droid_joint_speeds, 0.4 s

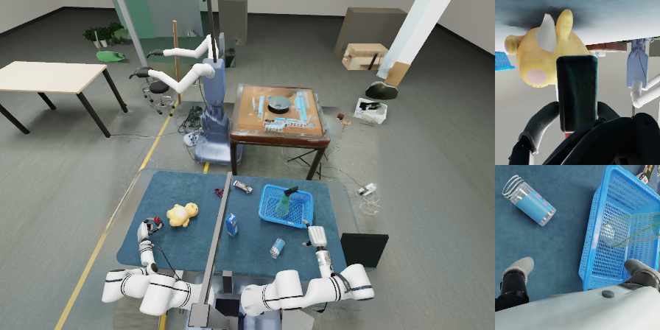R joints 9 -62 -2 -94 -87 87 -5, 328 -393 201, 43 39 -82, 88 1 47, 106, tips 0 67 144, -10 161 153, -14 80 84, -31 80 76, -48 86 70. L joints -8 -89 -19 -72 53 67 -26, 405 476 114, 82 -56 -16, 57 82 6, 35, tips 15 90 126, 34 126 145, 27 79 93, 41 82 81, 57 89 63. Camera -101 -62 1304, 64 0 -77, 2 -100 2

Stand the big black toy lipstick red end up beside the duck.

[0.00, 0.00, 0.00, 0.00, 0.00, 0.00, 0.00, 0.00, 0.000, 0.000, 0.000, 0.000, 0.000, 0.000, 0.000, 0.000, 0.000, 0.000, 0.000, 0.000, 0.000, 0.000, 0.000, -0.07, -0.34, -0.01, 0.60, 0.05, -0.16, -0.34, 1.00, 0.000, 0.000, 0.000, 0.000, 0.000, 0.000, 0.000, 0.000, 0.000, 0.000, 0.000, 0.000, 0.000, 0.000, 0.000]
